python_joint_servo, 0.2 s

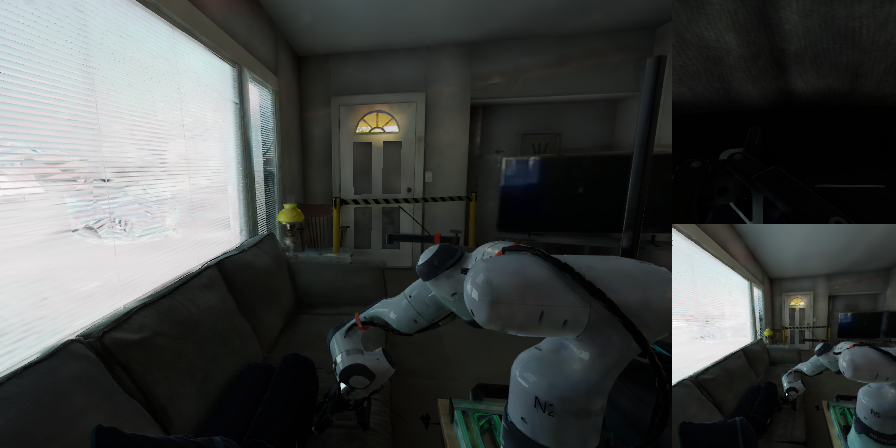R joints -88 98 44 -83 55 180 -149, 476 -436 199, 70 -1 -71, 1 100 0, 88. Camera 235 463 991, 16 -97 -16, -99 -16 -3
arm.servo_j([-1.530, 1.702, 0.776, -1.441, 0.960, 3.140, -2.606])
arm.gripper.move(0.088)

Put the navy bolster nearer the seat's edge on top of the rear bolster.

arm.servo_j([-1.298, 1.753, 0.701, -1.207, 1.070, 3.036, -2.565])
